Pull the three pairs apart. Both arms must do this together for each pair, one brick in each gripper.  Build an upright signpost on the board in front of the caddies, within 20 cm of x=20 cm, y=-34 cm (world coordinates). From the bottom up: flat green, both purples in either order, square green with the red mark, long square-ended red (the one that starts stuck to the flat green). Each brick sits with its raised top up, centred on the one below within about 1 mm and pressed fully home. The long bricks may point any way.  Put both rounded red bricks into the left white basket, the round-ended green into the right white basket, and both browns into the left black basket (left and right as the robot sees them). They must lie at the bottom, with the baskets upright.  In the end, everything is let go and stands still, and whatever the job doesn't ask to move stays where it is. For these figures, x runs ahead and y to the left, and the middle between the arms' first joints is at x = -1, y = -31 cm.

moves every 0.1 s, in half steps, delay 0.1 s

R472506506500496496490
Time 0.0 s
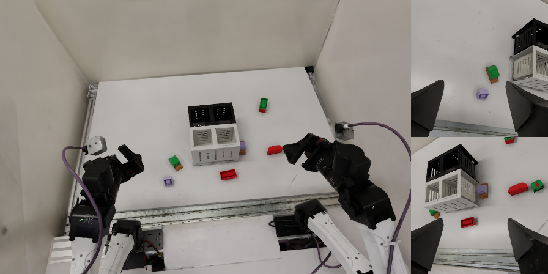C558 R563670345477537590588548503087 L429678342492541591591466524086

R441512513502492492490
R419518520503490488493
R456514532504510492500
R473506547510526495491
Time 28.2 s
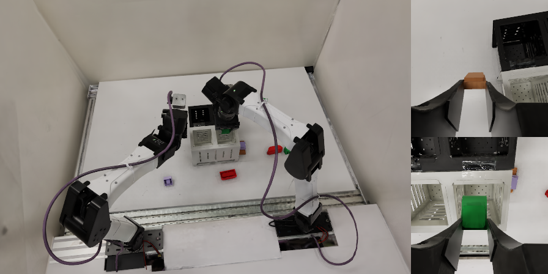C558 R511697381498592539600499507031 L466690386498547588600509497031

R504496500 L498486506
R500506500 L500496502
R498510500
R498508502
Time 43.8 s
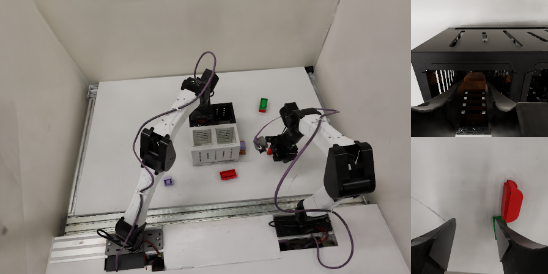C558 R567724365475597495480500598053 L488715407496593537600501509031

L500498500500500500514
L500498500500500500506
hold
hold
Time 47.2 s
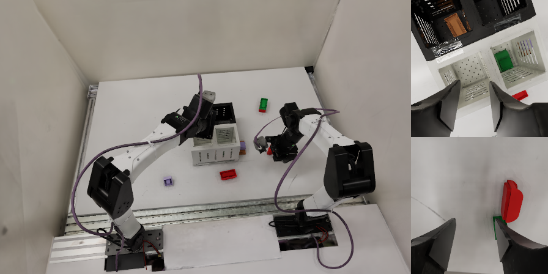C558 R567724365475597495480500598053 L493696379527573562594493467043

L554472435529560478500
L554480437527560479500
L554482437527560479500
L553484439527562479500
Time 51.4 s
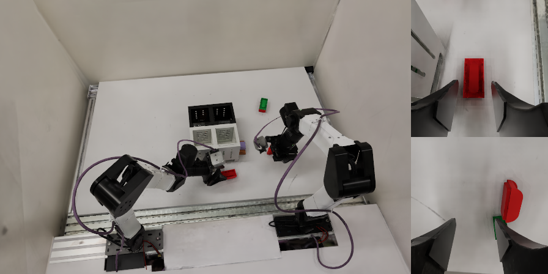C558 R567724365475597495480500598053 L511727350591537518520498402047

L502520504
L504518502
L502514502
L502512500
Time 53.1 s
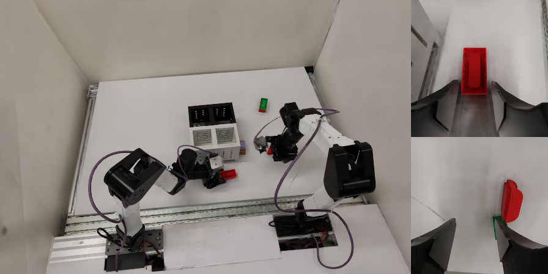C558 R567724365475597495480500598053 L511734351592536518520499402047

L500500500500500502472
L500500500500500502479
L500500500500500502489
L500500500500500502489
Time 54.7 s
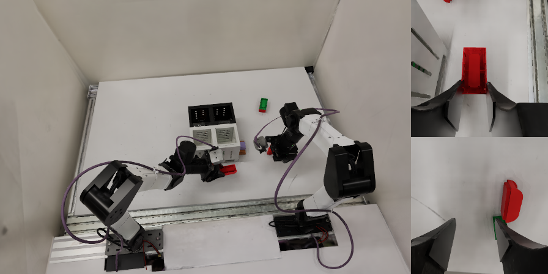C558 R567724365475597495480500598053 L510718350591539517519500402031

L466382504490496535490
L451388515485500545490
L439398521481502551490
L426438536477504555490
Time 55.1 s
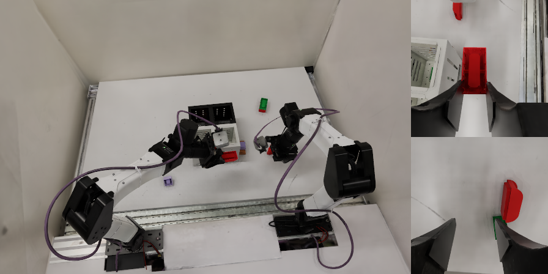C558 R567724365475597495480500598053 L508694353586548517518503402031

L423480544471506556490
L432522534469508550490
L436546536467510544490
L442546543472514536490
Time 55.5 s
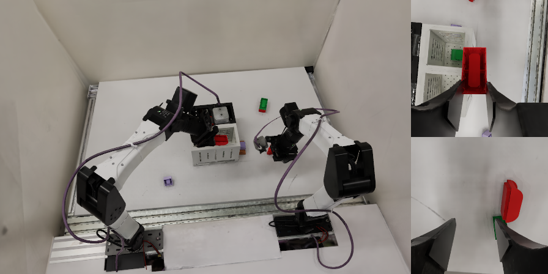C558 R567724365475597495480500598053 L500685363573567512517498402031

L449536555476514531490
L463528544483512521490
L470528532485512515490
L477522525487510511490
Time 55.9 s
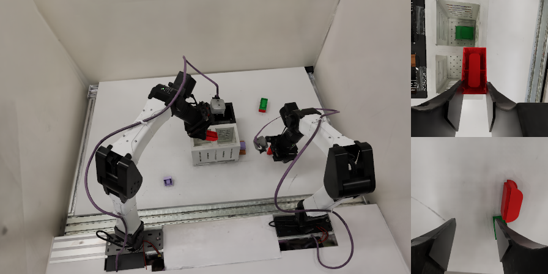C558 R567724365475597495480500598053 L493689371563578501514490402031

L482514533490508507490
L484518537492506506490
L486520529490506505490
L491518522492506504490
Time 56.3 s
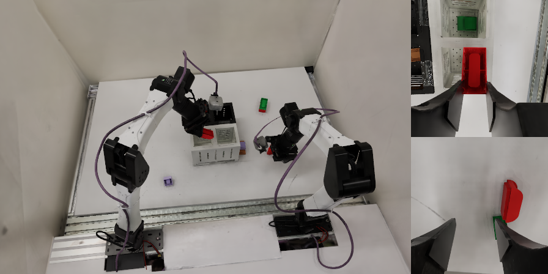C558 R567724365475597495480500598053 L490691376559581495511486402031

L493514520494504502490
L493514520494504502490
L495512522494502502490
L497512526
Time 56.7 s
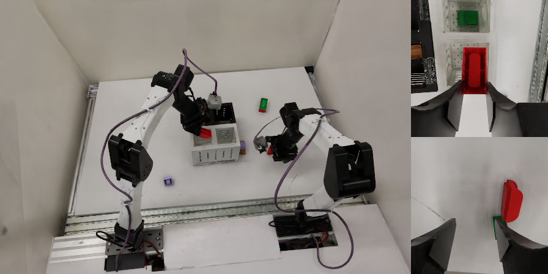C558 R567724365475597495480500598053 L488692378557582492509484402031

L497516518494502500490
L497514512
L499510510
L504508508
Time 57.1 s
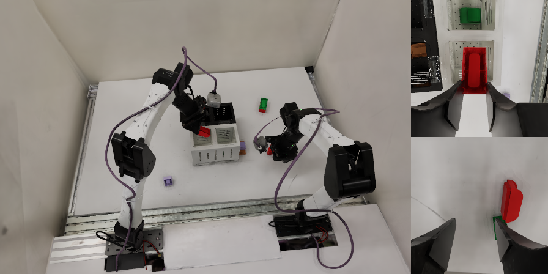C558 R567724365475597495480500598053 L487693379556582490508483402031

L505508510
L505508510
L505508510
L504506506
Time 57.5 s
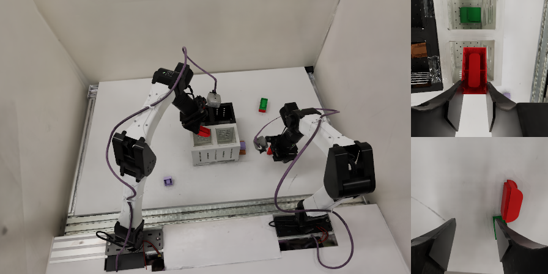C558 R567724365475597495480500598053 L487693380556582490508482402031

L504500504
L506496502
L506494502
L504496500
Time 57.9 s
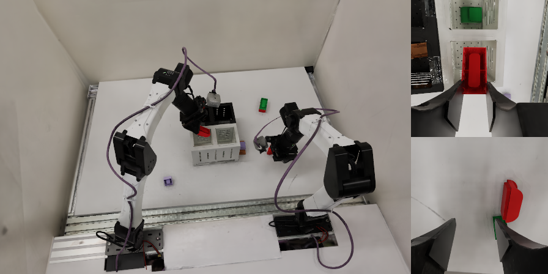C558 R567724365475597495480500598053 L487694380556582489508481402031

hold
hold
hold
L500506500502500502490
L500512498
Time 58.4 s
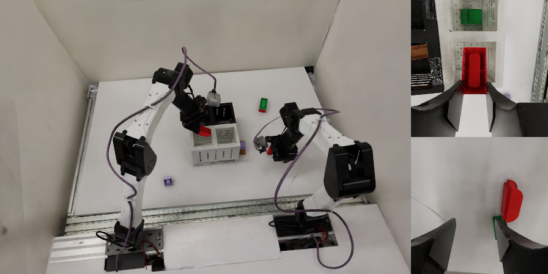C558 R567724365475597495480500598053 L488693381557581489508481402031

L500522496502500508490
L499530490501502512490
L499532490501502516490
L499534490503502520490
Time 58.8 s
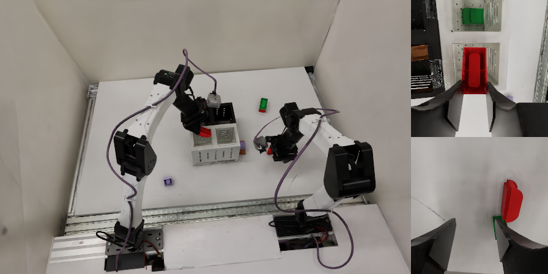C558 R567724365475597495480500598053 L488697381557582489508481402031

L501534486503502524490
L499540486501502526490
L497546486500502528490
L495550488498500528490
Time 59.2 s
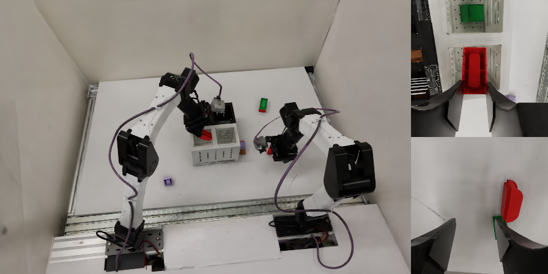C558 R567724365475597495480500598053 L489700380551585489506483402031

L493558490496498530490
L493560490496498530490
L491550489497498526490
L491548489495498526490
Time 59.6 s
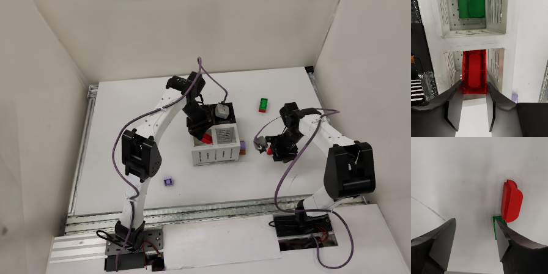C558 R567724365475597495480500598053 L490705379544589488505484401031

L491542489497496524490
L493542490497496524490
L493532490497496520490
L493532490497498520490
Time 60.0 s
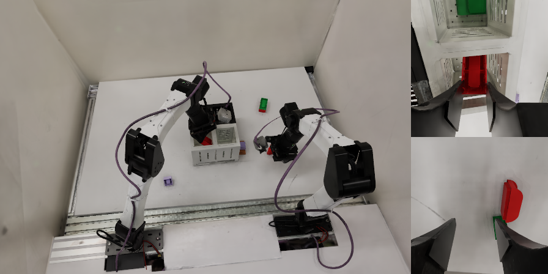C558 R567724365475597495480500598053 L490709379539591488506484401031

L491534489497498520490
L489538489497498522490
L491536487497498522490
L491530487497496520490
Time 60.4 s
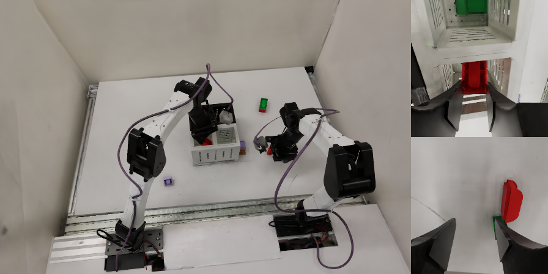C558 R567724365475597495480500598053 L491711379535593487505484401031

L489526489495496518490
L489522489497496516490
L488520491497496514490
L488516491497496514490
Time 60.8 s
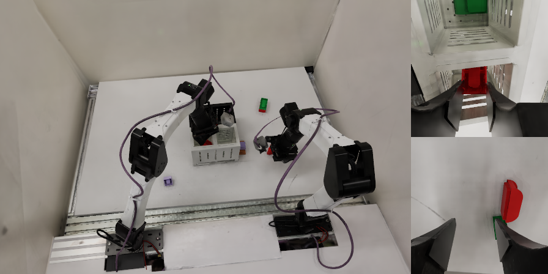C558 R567724365475597495480500598053 L491713379533594487506484401031

L489514489497496512490
L491514489497496512490
L493512490496498508490
L494506494
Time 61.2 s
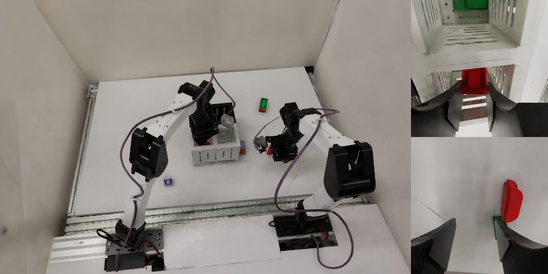C558 R567724365475597495480500598053 L490714378529595487508484402031

L496502498
hold
L498502500500500500514
L498500500500500500506
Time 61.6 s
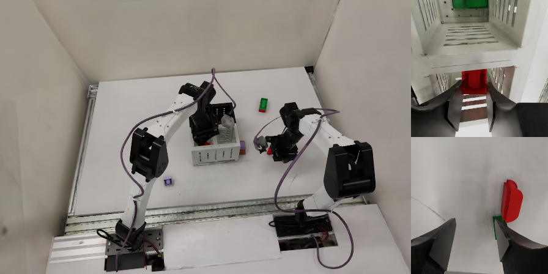C558 R567724365475597495480500598053 L490715378528595487508484402031

hold
hold
hold
hold
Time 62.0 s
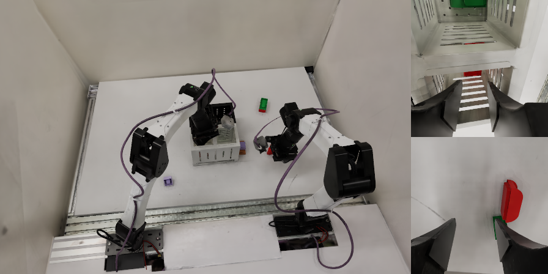C558 R567724365475597495480500598053 L489715377527595486508483402037

hold
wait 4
R499494520 L500488502500500494500
R496486538 L498478504501498490500
R495488558 L498460506501498482500
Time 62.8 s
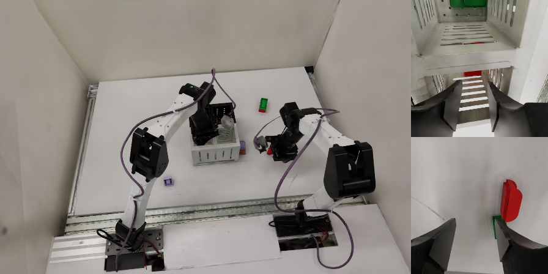C558 R567724366475597496480499598053 L489715377527595486508483402037

R494498564 L498442506503498474500
R495516558494500500500 L495418510504496462500
R497524554494498500500 L495394514509496454500
R498522534 L497398510510498459500
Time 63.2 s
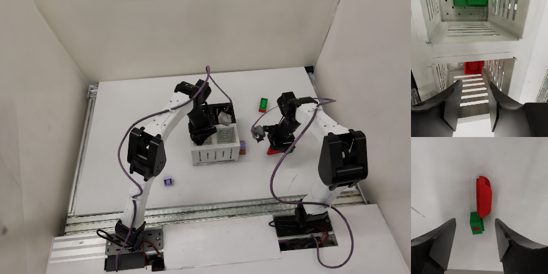C558 R566722376475597497480498598053 L488712379535593486511481402036

R501516518 L506410504510502466500
R502508506 L514426497508504472500
R502504506 L516438495507506476500
R502504506 L499436482513502475500
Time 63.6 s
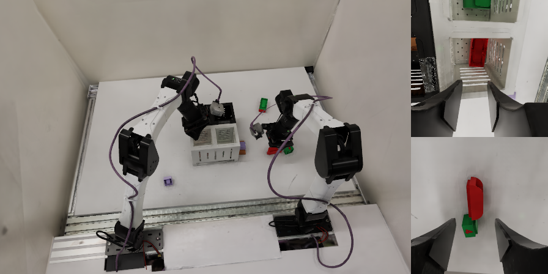C558 R566724379475597495480500598053 L486705381545588489512481403036

R502504506 L484430471524498473500
R500504504 L461426454534492470511
R500506502 L452422455546488465511
R500506500 L465436474544488468509
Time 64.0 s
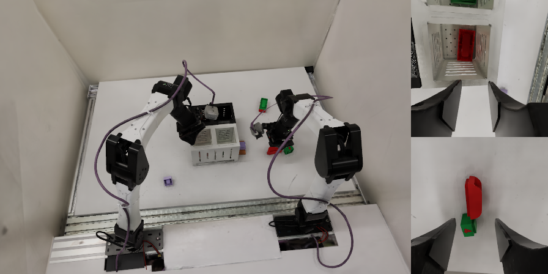C558 R566724379475597495480499598053 L481701373551586493513484402043

R500504500 L471448480546488467508
L471462484546488469508
L473478482536488472506
L467466478540486470508
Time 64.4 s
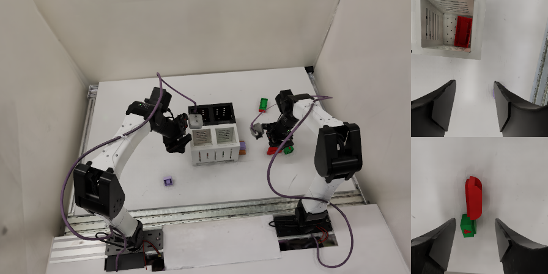C558 R566724379475597495479500598053 L472697364559580511519500402054

L467454480546486469507
L473466478538490472505
L467462474540490472500
L473460480540492472500
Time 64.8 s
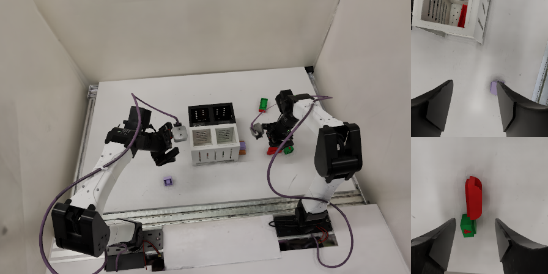C558 R566724379475597495479500598053 L464695358564571529528514405062

L469472474536492474500
L485470485527496479500
L492468492527500481500
L496474494523502485500
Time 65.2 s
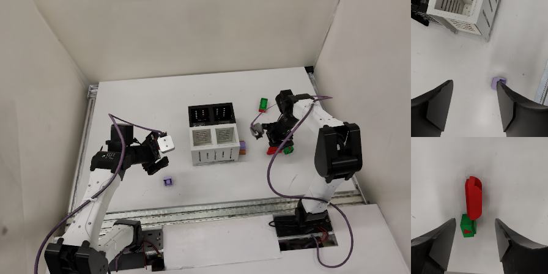C558 R566724379475597495479500598053 L457693353567561543537524410062

L491484489519500485500
L491480489519500487500
L494476494521502487500
L496480494519504489500
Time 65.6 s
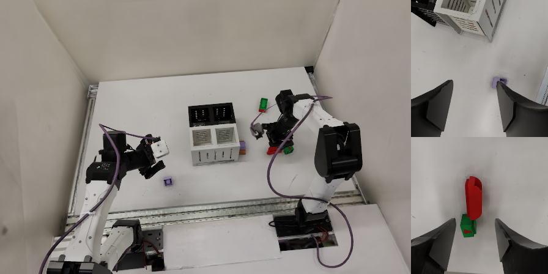C558 R566724379475597495479500598053 L455692350568555549541527413062

L496482496519504491500
L498482496519504491500
L498482496516506493500
L502482498514506493500
